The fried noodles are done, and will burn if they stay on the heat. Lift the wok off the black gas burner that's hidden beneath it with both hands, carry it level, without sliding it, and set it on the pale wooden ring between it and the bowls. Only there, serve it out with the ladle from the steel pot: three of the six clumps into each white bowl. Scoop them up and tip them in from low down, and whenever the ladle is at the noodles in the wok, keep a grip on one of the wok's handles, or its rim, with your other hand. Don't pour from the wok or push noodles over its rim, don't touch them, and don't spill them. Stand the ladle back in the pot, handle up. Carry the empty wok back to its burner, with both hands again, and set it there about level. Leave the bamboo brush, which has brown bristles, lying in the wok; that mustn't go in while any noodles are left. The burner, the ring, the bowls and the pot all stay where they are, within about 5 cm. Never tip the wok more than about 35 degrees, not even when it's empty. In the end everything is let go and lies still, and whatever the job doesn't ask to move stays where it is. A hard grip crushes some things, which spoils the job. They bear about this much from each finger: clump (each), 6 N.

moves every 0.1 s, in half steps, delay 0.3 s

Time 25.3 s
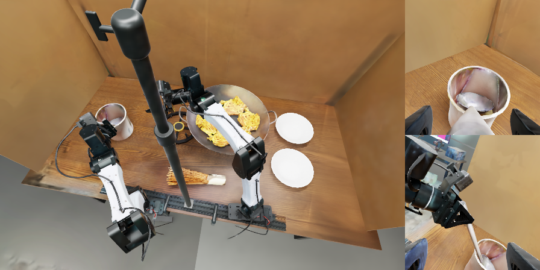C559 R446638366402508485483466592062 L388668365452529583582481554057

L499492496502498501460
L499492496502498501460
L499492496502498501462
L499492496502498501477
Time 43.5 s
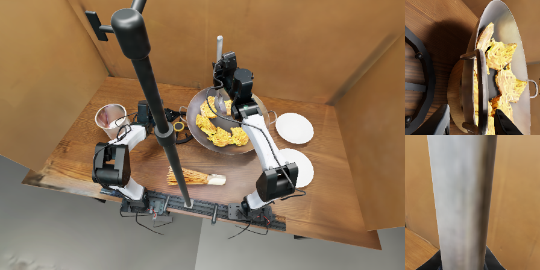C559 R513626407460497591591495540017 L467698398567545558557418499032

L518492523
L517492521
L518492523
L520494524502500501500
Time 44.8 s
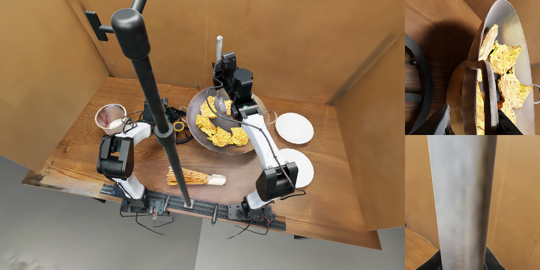C559 R513627407460497591591495540017 L472702403567546558557418500032

hold
hold
hold
L500502498500500500468
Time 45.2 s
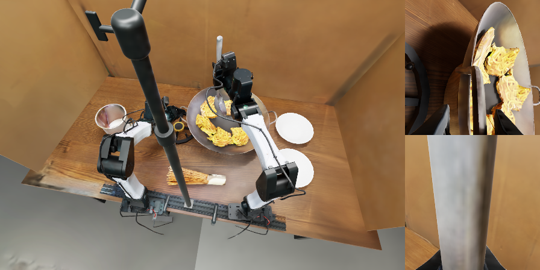C559 R513627407460497591591495540017 L473700404567545559557418498032

L500502498500500500468
L500502498500500500489
L500504498498500500492
L498504499498500500492
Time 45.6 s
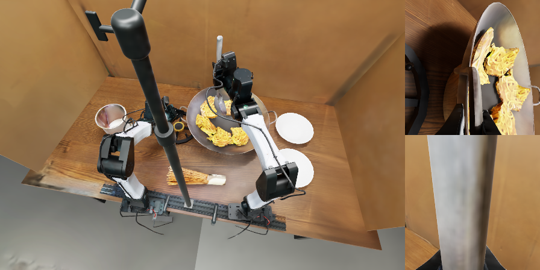C559 R513626407460497591591495540017 L473700404567545559557418498010

L498504499498500500491
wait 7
R507514503
R512528505500504500490
R522558513498508500490
R532600521491512498490
R536614522487514497490
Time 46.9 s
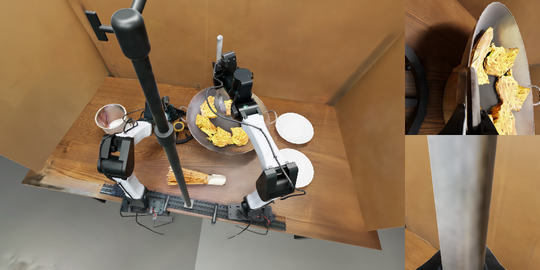C559 R513625407460495591591495540017 L473700404567545559557418498009

R540614521487516497490
R540612519491516496490
R538614520489516496490
R533628519486514495490
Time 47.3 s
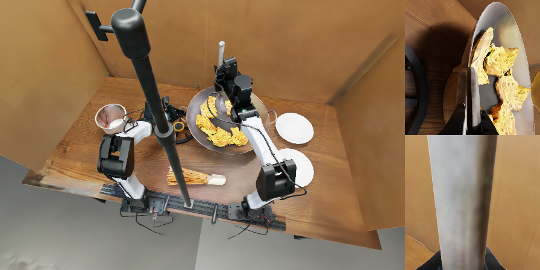C559 R515633409463493592593495537017 L473700404567545559557418498009

R528632514486512495490
R523628509488510495490
R517622504486508495490
R515614501487506497490
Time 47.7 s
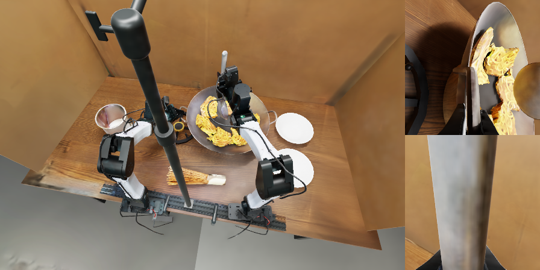C559 R519644411468492594595494532017 L473700404567545559557418498009

R514608499489506496490
R510598498490506492490
R505592497489504486490
R499580496488504474490
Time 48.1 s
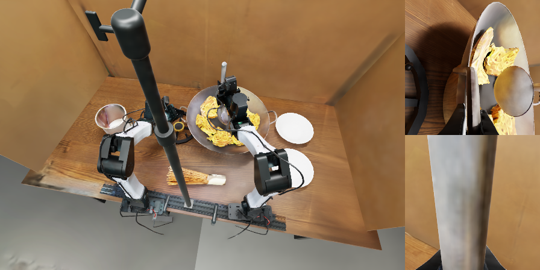C559 R520657412469492595595494530017 L473700404567545559557418498009

R494570493490504465490
R496568493491504455490
R496568493490502449490
R492572494487498446490
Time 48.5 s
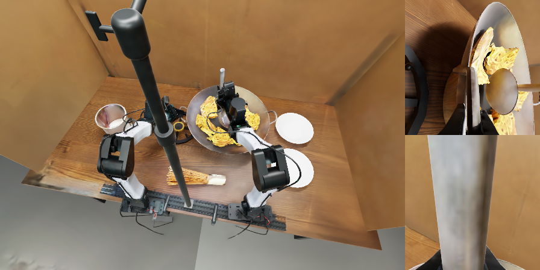C559 R520664413470496595595489529017 L473700404567545559557418498009

R491566496485496446490
R489558498487494446490
R492552502491494443490
R494558501494496440490
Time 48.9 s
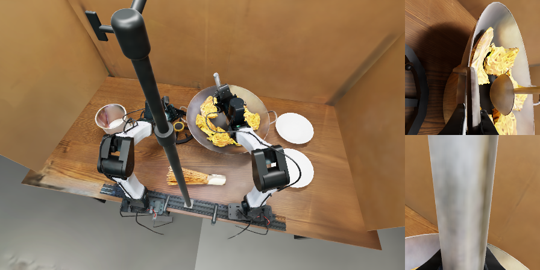C559 R520672413470508595591471530017 L473700404567545559557418498009

R494564499495498437490
R494572499497500437490
R493572497500502440490
R500564498501504451490
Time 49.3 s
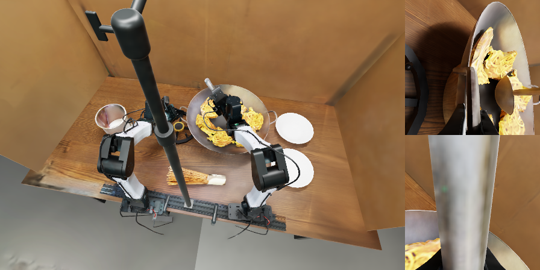C559 R517678413469520593580453537017 L473700404567545559557418498009

R505558497502506454490
R509554496501506461490
R508554492499506463490
R505554488498504467490
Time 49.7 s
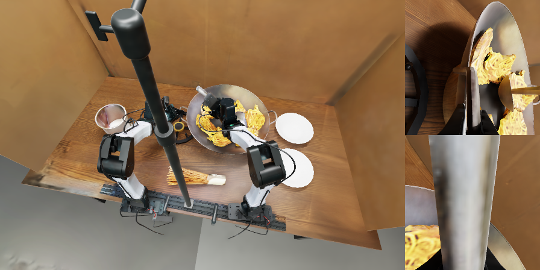C559 R513686413471526592567437539017 L473700404567545559557418498009

R505554486498504467490
R507552486495504472490
R507558484494502473490
R507558484494502473490
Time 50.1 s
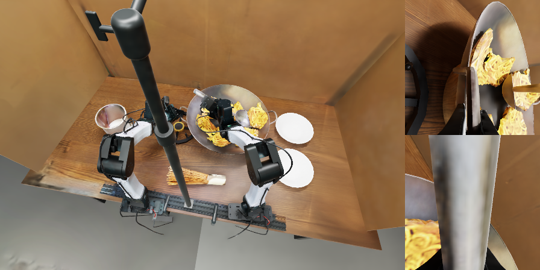C559 R512688414475526593561429536017 L473700404567545559557418498009

R506560482494502473490
R506556482494502477490
R508550482493502481490
R508546484494502483490
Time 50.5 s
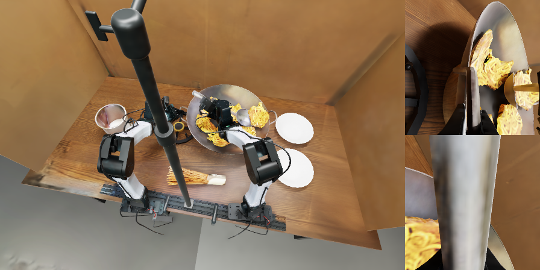C559 R512690414477527594556425535017 L473700404567545559557418498009

R508544484494502483490
R508544484494502483490
R508546484492502483490
R509538486492502485490
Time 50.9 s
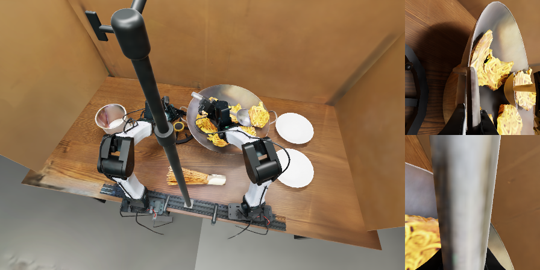C559 R511691414478527594555424535017 L473700404567545559557418498009

R508524492496502491490
R509516494497504495490
R505510497
R504506499
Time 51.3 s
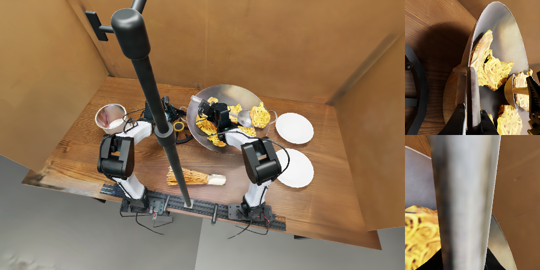C559 R512695412479529593550421536017 L473700404567545559557418498009

hold
hold
hold
R494502499
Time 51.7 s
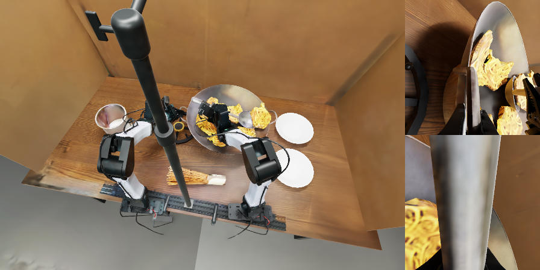C559 R512696412481530593548420536017 L473700404567545559557418498009

R487504499498500500490
R473504498499500496490
R463504499500500492490
R467502500502498491490
R479494505504500493490
R509490510507500494490
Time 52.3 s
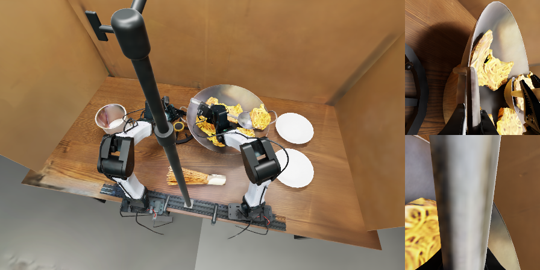C559 R510698411482532593546420537017 L473700404567545558557418498009

R530492513507500494490
R540506513507500486490
R547522509505498476490
R529532508504496466490
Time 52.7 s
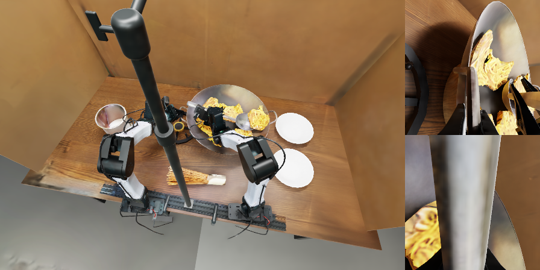C559 R508700410483534592543418538017 L473700404567545558557418498009

R514542505503496462490 L499498502
R497520505502498465490
R484494502503500469490
R479442505505502476490
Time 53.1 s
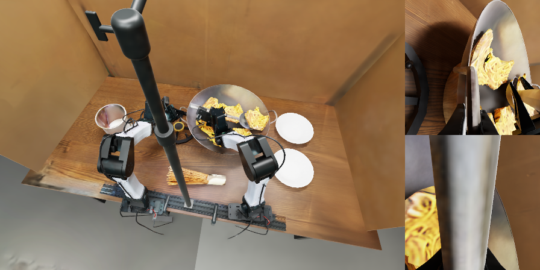C559 R511703411485533593535414536017 L473700404568545558557418498009

R472394511511500485490 L499498502
R472346519517498492490
R479342524525498500490
R485358522530498503490
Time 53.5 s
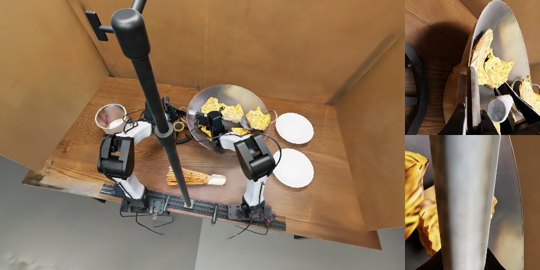C559 R511711408491542590521412543017 L473700404568545558557418498009

R485360516525498502490
R484374512518498500490
R480360513521496501490
R485366514526496504490
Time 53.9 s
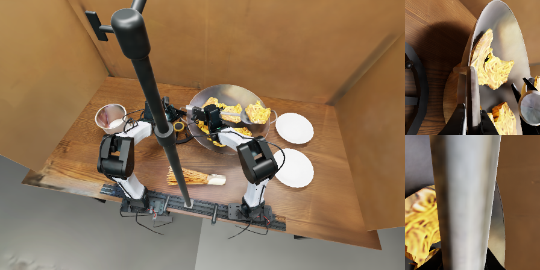C559 R508701409493542591519411542017 L473700404568545558557418498009

R488384511524498505490
R492406510519498504490
R492414508519498504490
R492414510519496504490
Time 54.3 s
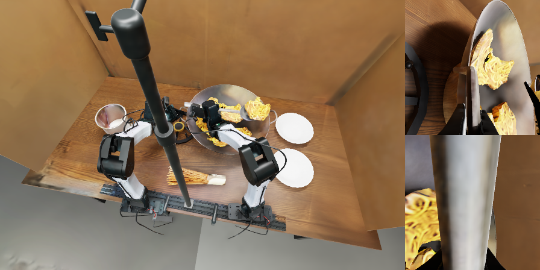C559 R507695410493542591518411542017 L473700404568545558557418498009

R492414510519496504490
R494420508517498504490
R495442503513498503490
R496474501506498501490
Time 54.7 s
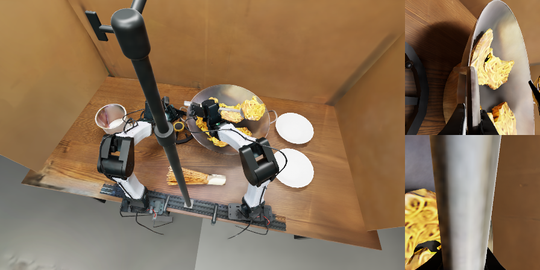C559 R507692410493540591518411541017 L473700404568545558557418498009

hold
R498512500
R498510500
R498512500
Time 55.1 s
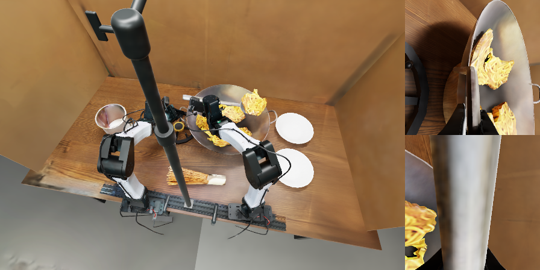C559 R506682411491533594519408534017 L473700404568545558557418498009

R498510500
R498510500
R498510500
R498510500
R498510500
R500510500
R512512491498502500490
R526514479499506502490
R550518461499510502490
R573520446499514504490
R583506441502518508490
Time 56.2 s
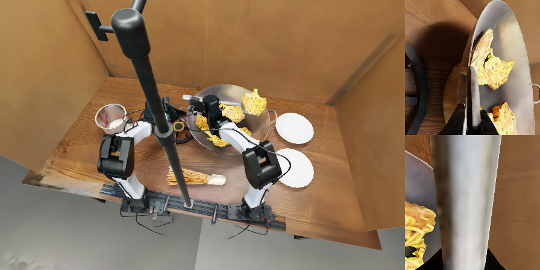C559 R506682411491533594519408534017 L473700404568545558557418498009

R591498443504522509490
R598504444502524508490
R600512444500524508490
R578514457499520506490
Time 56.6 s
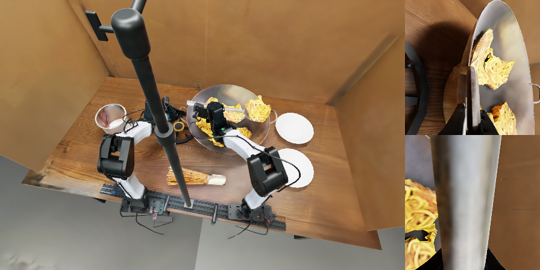C559 R512685403493533594521408534017 L473700404568545558557418498009

R578516455500520508490
R579520451500520508490
R591522441500522508490
R574518456500520508490
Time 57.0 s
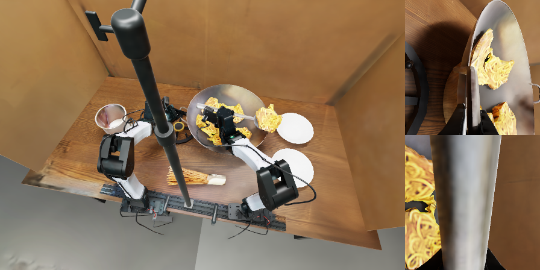C559 R524684396500531595526408530017 L473700404568546558557418498009

R574520456500518508490
R577528451498518511490
R587536442499518513490
R564532456499514513490
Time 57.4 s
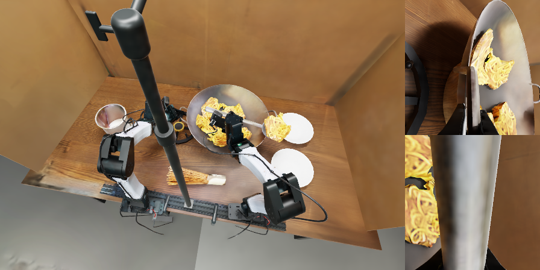C559 R534685389507530595531409526017 L473700404568546558557418498009

R560538457498510517490
R562544457497510521490
R572550448495512524490
R552542459496508519490
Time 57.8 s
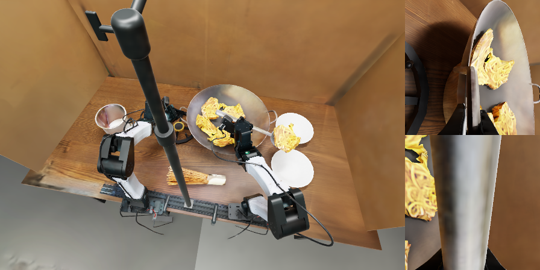C559 R545687382514529595537410522017 L473700404568546558557418498009

R548544460498504525490
R553550457499504531490
R548548460499504531490
R537534467505500538490
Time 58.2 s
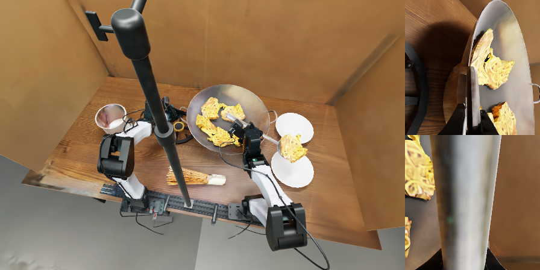C559 R556689376518528594546413517017 L473700404568546558557418498009

R530520472511496545490
R532502472514494552490
R530488472515492556490
R527474475518488559490
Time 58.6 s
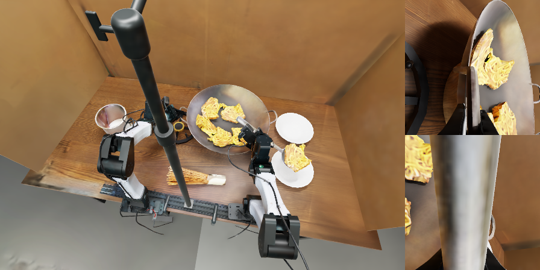C559 R566693371520528594558419512017 L473700404568546558557418498009

R525466476519486561490
R529454475521484563490
R531436474525484562490
R537420475528482559490
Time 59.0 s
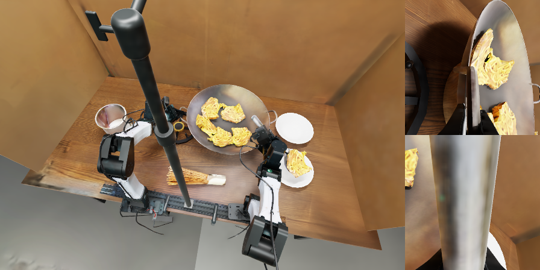C559 R577689366518524596575434502017 L473700404568546558557418498009

R540422476528480559490
R541434474528480557490
R541446472526480558490
R524460478520480551490
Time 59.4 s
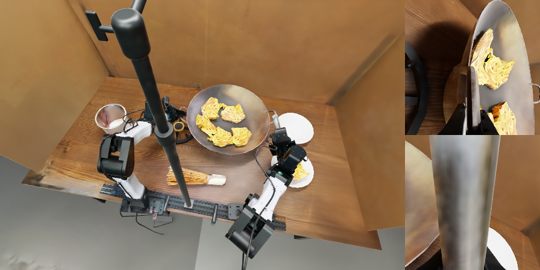C559 R588682361515517598589455494017 L473700404568546558557418498009

R529466477516480552490
R539468472517482554490
R539472474514484550490
R539470472515484554490
